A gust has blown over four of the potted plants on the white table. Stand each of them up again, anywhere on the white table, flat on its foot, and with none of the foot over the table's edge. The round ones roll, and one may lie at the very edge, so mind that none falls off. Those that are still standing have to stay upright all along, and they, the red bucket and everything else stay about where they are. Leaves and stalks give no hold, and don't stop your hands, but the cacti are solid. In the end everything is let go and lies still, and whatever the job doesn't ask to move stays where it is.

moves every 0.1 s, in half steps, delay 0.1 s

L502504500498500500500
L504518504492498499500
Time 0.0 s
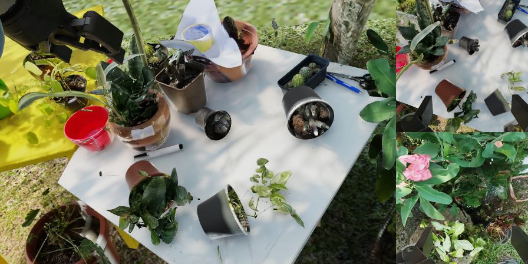C545 R620576309519588543594497465088 L444576368515588545595501468088

L513540505484494498500
L519564508474490499500
L529582509466488501500
L537600508460488506500
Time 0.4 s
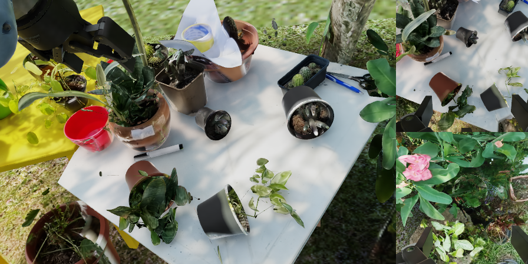C545 R620576309519588543594497465088 L446584369514593535596496472088

L547612505459486512500
L552620501458486520500
L560626494460484526500
L563628490463486534500
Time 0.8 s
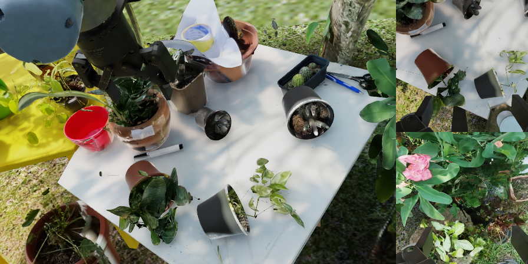C545 R620576309519588543594497465088 L454604370503599511598499481088

L567624483472488539500
L568622479476492545500
L568612475487494548500
L564604474493498547500
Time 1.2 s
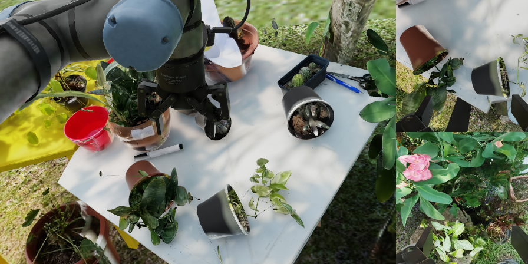C545 R620576309519588543594497465088 L466626367479597493597520487088

L558590474500500544500
L550578475504502538500
L542564478507504531500
L532548481506504523500
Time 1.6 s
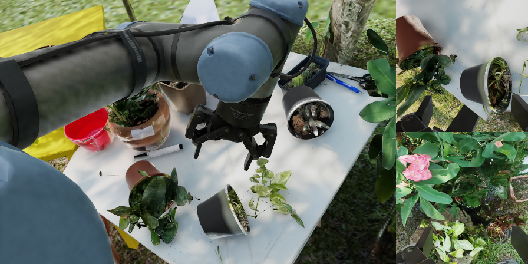C545 R620576309519588543594497465088 L476642362454588493588545487088

L521528488503504514500
L509512493501500506500
hold
hold
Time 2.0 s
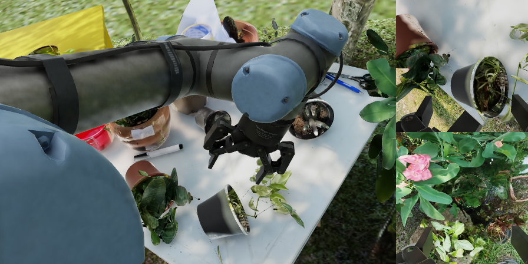C545 R620576309519588543594497465088 L480647360447584495584552487088

hold
hold
L496508500500500500460
L492516499500500500460
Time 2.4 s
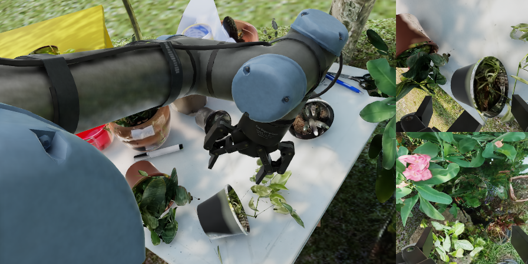C545 R620576309519588543594497465088 L480647360447584495584553487087

L488520499500500500460
L488518497500500502460
L488516499500500502474
L490516497500500500483
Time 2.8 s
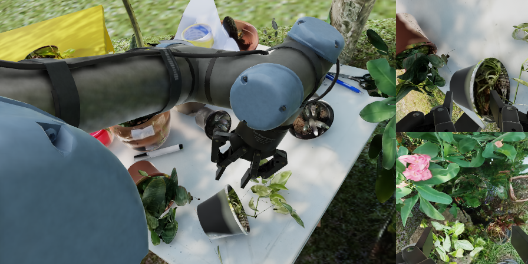C545 R620576309519588543594497465088 L478650360446584495584553487037

L492512499
L492512499
L494510499
L492510499
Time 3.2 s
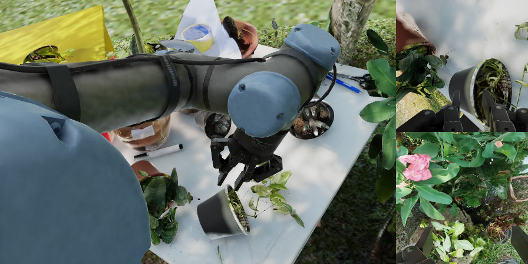C545 R620576309519588543594497465088 L477652360447584495584552487028

L494510499
L492508499
L494508499
L494508499
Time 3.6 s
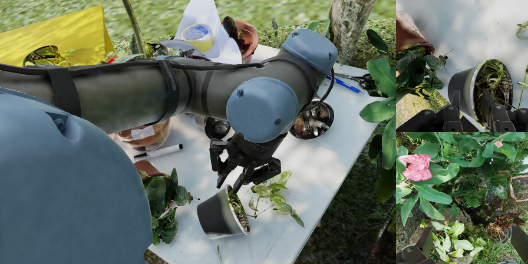C545 R620576309519588543594497465088 L476653360447584495584552487028

L496506500
L494508499
L494506501
L494506499
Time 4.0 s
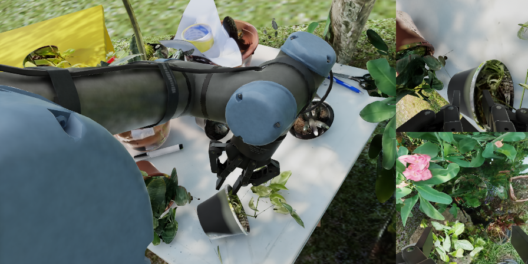C545 R620576309519588543594497465088 L475654359447584495584552487028

L496506500
L496506498
L496506500
L494506499
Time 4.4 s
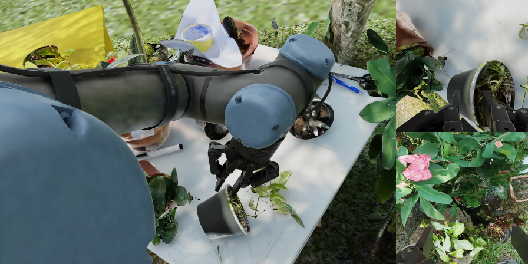C545 R620576309519588543594497465088 L475655359447584495584552487028

L494506499
L494506499
L496504500
L496504500
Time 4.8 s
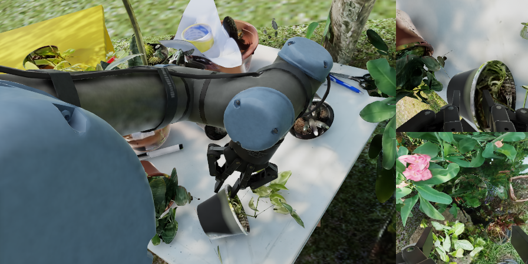C545 R620576309519588543594497465088 L474656359447584495584552487028

hold
hold
hold
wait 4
L500498500500498502472
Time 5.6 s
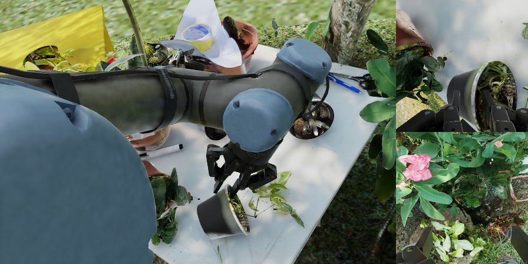C545 R620576309519588543594497465088 L474657359447584495584553487028

L500498500500498502472
L500498500500498500474
L502498500500500500490
L502498500500500500491
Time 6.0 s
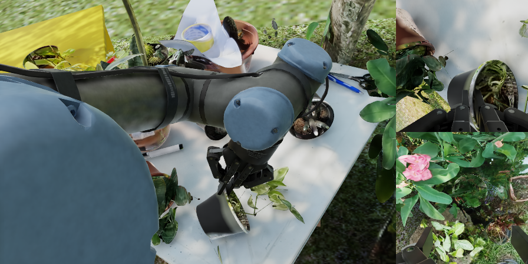C545 R620576309519588543594497465088 L474656359446584495584553488009

L500498500500500500492
L500486500500500500492
L500474500
L500476500
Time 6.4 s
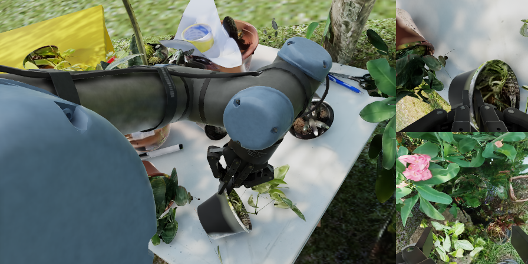C545 R620576309519588543594497465088 L474655359446584495584553487007

L500480500507500485493
L502482498513500469495
L500480496516500456495
L500484498516500456495
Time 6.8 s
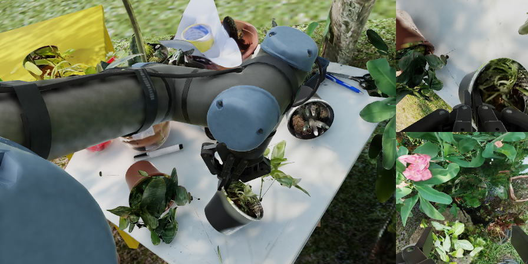C545 R620576309519588543594497465088 L474652359456590499590543490005

L500492500516500458495
L502498502516500458495
L502500502516500458495
L502500502516500458495
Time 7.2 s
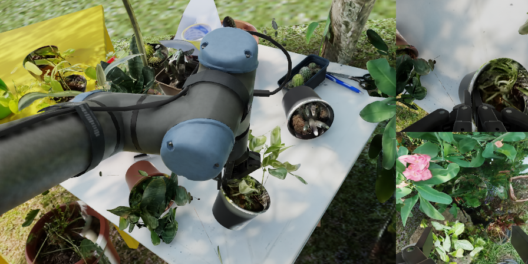C545 R620576309519588543594497465088 L475650359482598508598519493005

L502498500516500458495
L502500502516500458495
L502498502516498456495
L502498502516498456495
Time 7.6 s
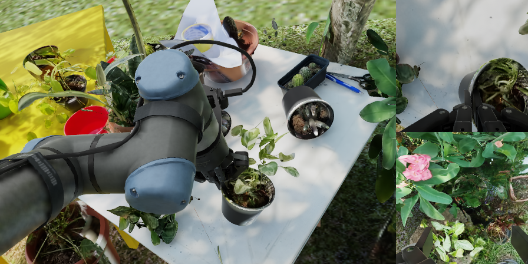C545 R620576309519588543594497465088 L475650359508598518600493493005

L502498502516500456495
L502498502516500458495
L502498502511500473495
L500498500505498489495
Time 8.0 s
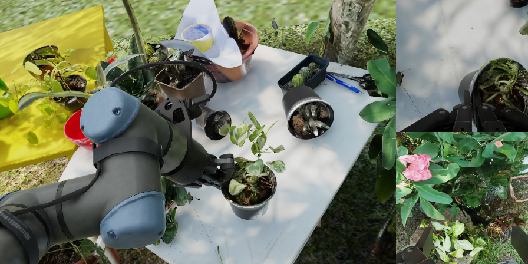C545 R620576309519588543594497465088 L476650359533590527594468491005

hold
hold
hold
hold
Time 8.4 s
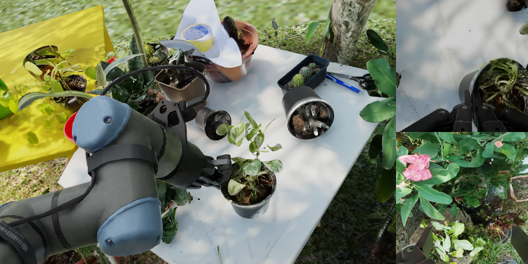C545 R620576309519588543594497465088 L476650359535589528594466492005

L502510500498500498495
L502518500
L502524500
L500520500498500498495
L500518498
L500516498
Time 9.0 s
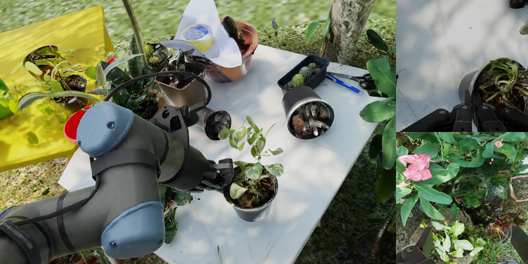C545 R620576309519588543594497465088 L476653359536589527593465492005

L500516498498500498495
L500514500
L500514500
L500512500
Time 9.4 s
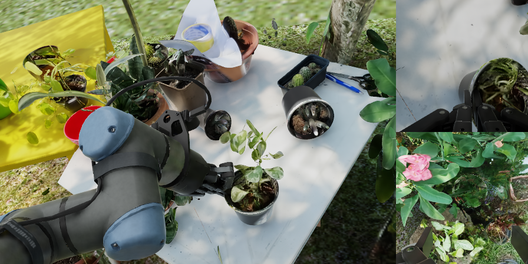C545 R620576309519588543594497465088 L476656359537589526593464492005

L500512500498500498495
L500510500
L500508500
L500508500
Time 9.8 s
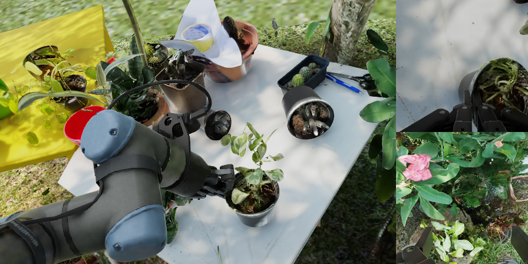C545 R620576309519588543594497465088 L476658359538589525592463492005

L500508500
L500508498
L500506498498500498495
L500506498
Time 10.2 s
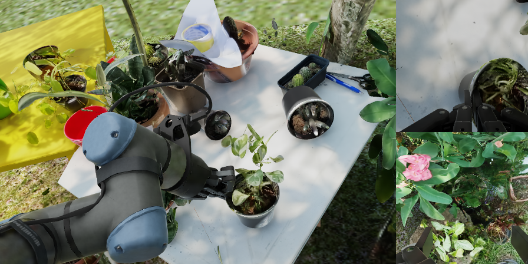C545 R620576309519588543594497465088 L476659359538589525592463492005

L500504500
L500504500
L500506500
L500506500
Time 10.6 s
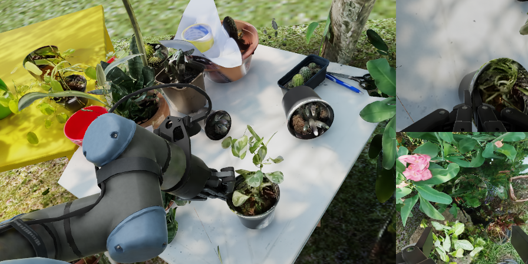C545 R620576309519588543594497465088 L477660359539589525592462492005

L500506500
L500506500
L500508500
L500506500
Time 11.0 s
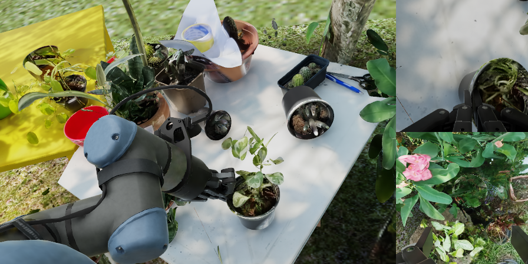C545 R620576309519588543594497465088 L476661359539589525592462492005

hold
hold
hold
L500502498500500500523
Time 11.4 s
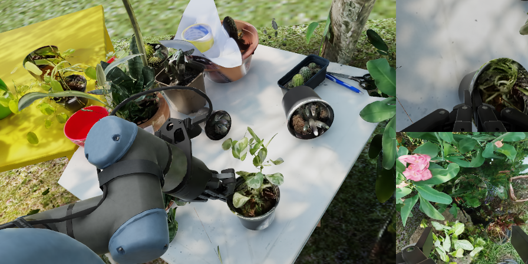C545 R620576309519588543594497465088 L476661359539589525592462492005

L500502498500500500523
L500502500500500500523
L500500500500500500511
L496490498
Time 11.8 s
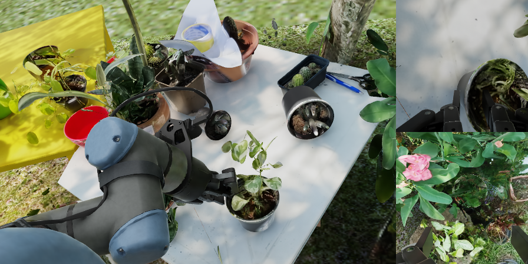C545 R620576309519588543594497465088 L477661359539589525592462492028

L491478495
L487468495
L487468493
L487468495
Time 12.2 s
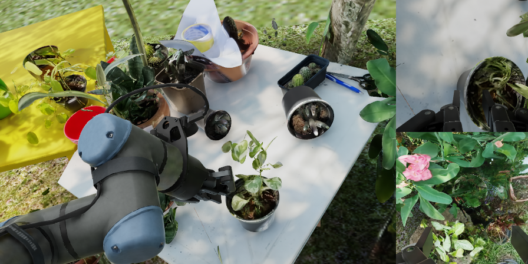C545 R620576309519588543594497465088 L475658358539589524592462492028

L487470493
L492480499
L496490500
hold
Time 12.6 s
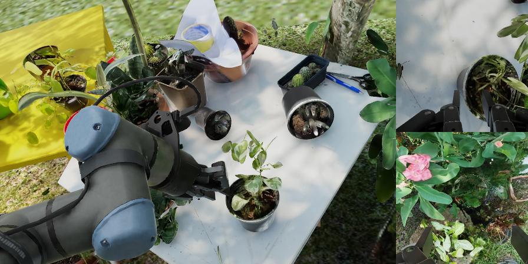C545 R620576309519588543594497465088 L474653357539589525592462492028

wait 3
L500498504502504502500
L502496520509516509500
L504492542518532520500
L513488567529548531500
L525484588536562539500
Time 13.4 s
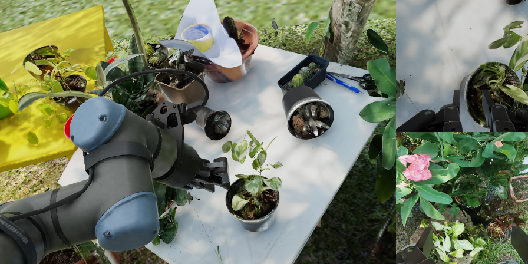C545 R620576309519588543594497465088 L474652362535590527593470479028

L545482606543572546500
L566480616547578550500
L588482620551578551500
L608486614553578549500
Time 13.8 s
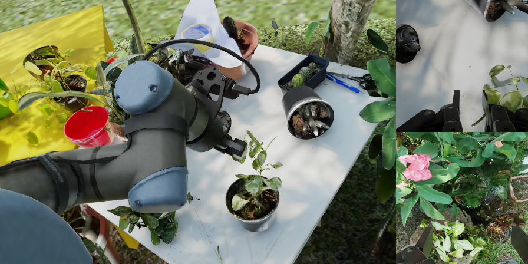C545 R620576309519588543594497465088 L483648381524589538577507436028

L627490602553574547500
L635494583550566543500
L633496563546556540500
L619500543537546532500
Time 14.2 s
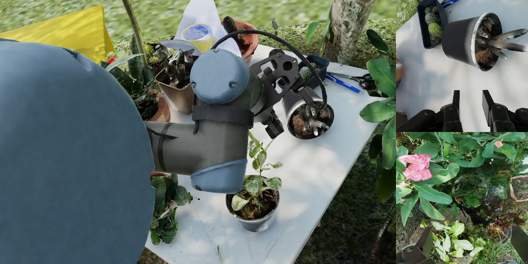C545 R620576309519588543594497465088 L505646399520580557536548420028

L595502525529534525500
L561502512517520514500
L527502505509508507500
L506500501
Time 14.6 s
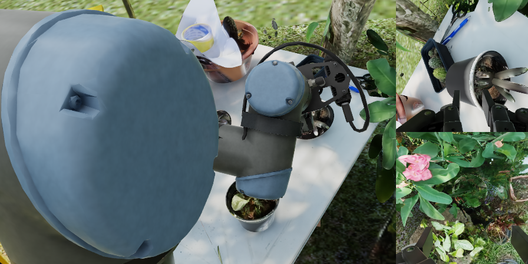C545 R620576309519588543594497465088 L520646403521572566512565425028

hold
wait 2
L504508504
L507514509500502500500
L509516513
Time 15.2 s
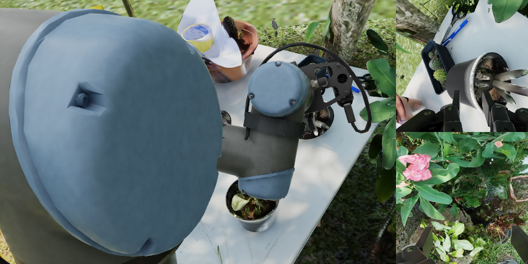C545 R620576309519588543594497465088 L521647404521572566511565425028

L507514511
L505512512
L505510510
L505508508
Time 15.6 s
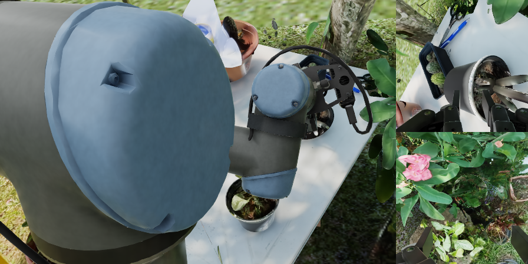C545 R620576309519588543594497465088 L523650405522572566511565425028

L503508506
L503508506
L503506508
L503506508
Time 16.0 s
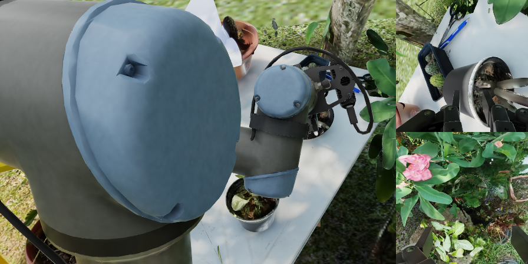C545 R620576309519588543594497465088 L523651407522572566511565425028

L501506508
L501506506
L501504506
L501504506
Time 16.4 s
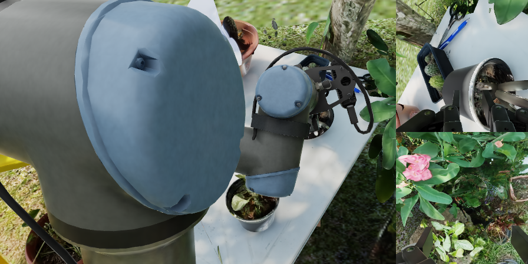C545 R620576309519588543594497465088 L524652408522572566511565425028

L501504506
L501504506
L498504504
L498504504
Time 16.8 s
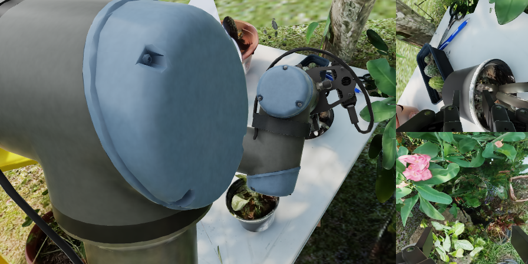C545 R620576309519588543594497465088 L524653408522572566511565425028

L498504504
L501506506
L501504506
L501504506
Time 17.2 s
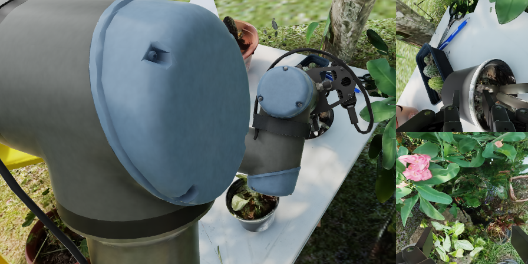C545 R620576309519588543594497465088 L524654409522572566511565425028

L498504504
L498502504
hold
hold
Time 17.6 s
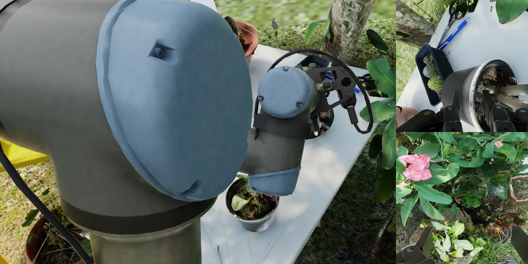C545 R620576309519588543594497465088 L524654409522572566511565425028

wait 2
L500500502500502500472
L500500502500502500472
L500498500500500500474
L500498500500500500490
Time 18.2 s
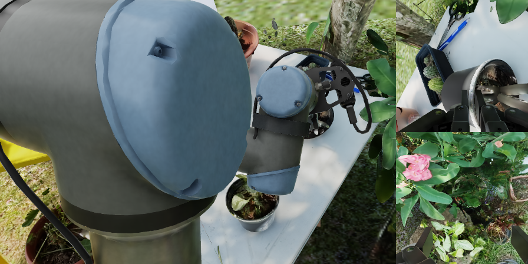C545 R620576309519588543594497465088 L524654410522572566510565425010

L500498500500500500490
L502498500500502500491
L500486500
L500474500
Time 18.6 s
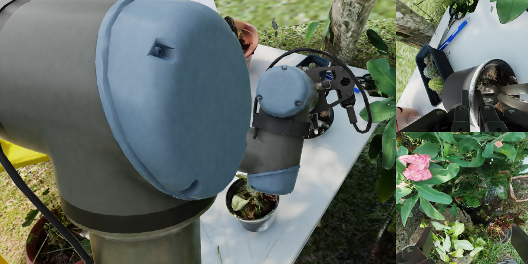C545 R620576309519588543594497465088 L524654410522572566510565425009

L500464500
L500470502
L498476500486500497493
L498480502471500495494
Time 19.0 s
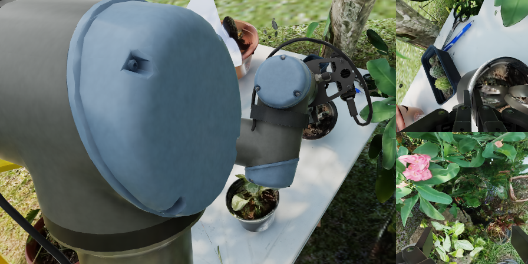C545 R620576309519588543594497465088 L524649409522573565510564424006

L496480502459498494495
L498484502459500494495
L496490500457500494495
L496494500457500492495
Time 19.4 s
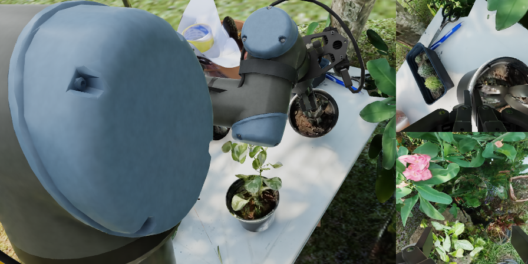C545 R620576309519588543594497465088 L524647409525585546512544411005

L496500500457500494495
L498502500459500494495
L498510500459500494495
L498512500459498492495
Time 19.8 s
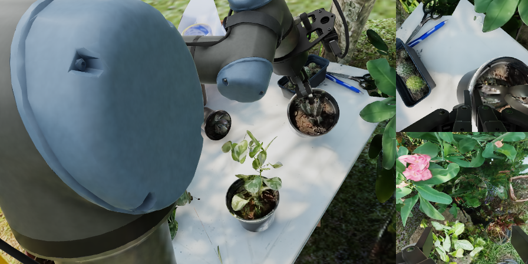C545 R620576309519588543594497465088 L523647409528594521513518403005

L498518500457500494495
L498518500459500494495
L498514500474500497495
L498512500480500496495
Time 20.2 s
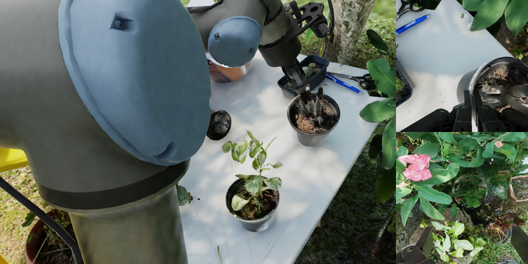C545 R620576309519588543594497465088 L523650409532595497514493401005

L500514500480500496495
L500516502476500496495
L500514500480500498495
L500512500484500498495
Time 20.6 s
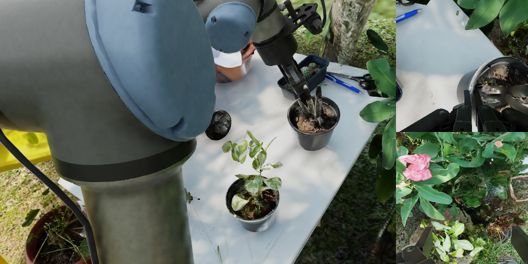C545 R620576309519588543594497465088 L523652409534593485514479403005

L500512500486500497495
L500510500486500497495
L500510500488500497495
L498508500490500497495
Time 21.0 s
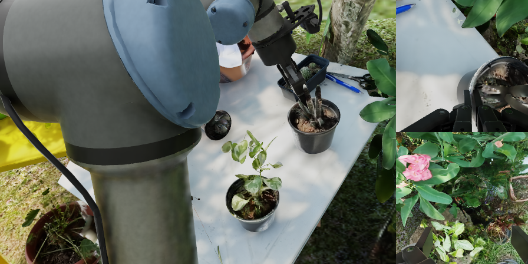C545 R620576309519588543594497465088 L523654409535591476513470405005

L498508500490500499495
L500506500492500499495
L500506502492500499495
L500506500
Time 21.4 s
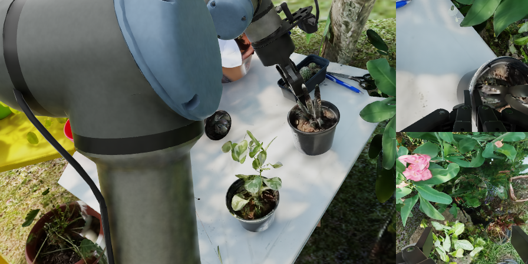C545 R620576309519588543594497465088 L523655408536589471513465407005

L500506502
L500508500
L500508500
L500508500
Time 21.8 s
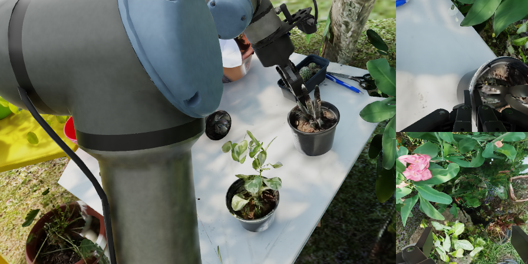C545 R620576309519588543594497465088 L523656409536588470513463408005

L500508500
L500508498
L500508498
L500508498
